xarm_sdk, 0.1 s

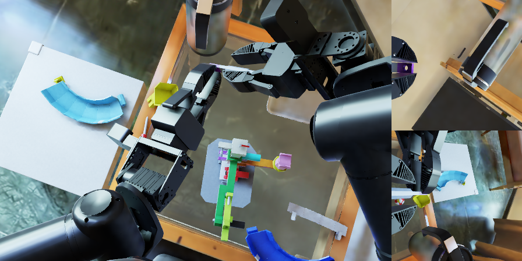R 425 27 386, 3 68 -73, 98 -18 -13, 30. L 414 68 352, 97 -17 -15, 22 51 83, 15. Camera 172 16 1086, 18 6 -98, 31 -95 0
right.set_servo_cartesian([425.4, 27.4, 385.8, -170.2, -41.8, 73.1])
right.set_gripper_position(274)
left.set_servo_cartesian([414.3, 67.9, 351.9, 100.1, 32.3, 85.2])
left.set_gripper_position(134)

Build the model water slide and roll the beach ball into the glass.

right.set_servo_cartesian([423.5, 36.2, 380.6, -170.0, -42.1, 73.1])
right.set_gripper_position(276)
left.set_servo_cartesian([414.2, 68.0, 351.7, 100.0, 32.4, 85.2])
left.set_gripper_position(0)
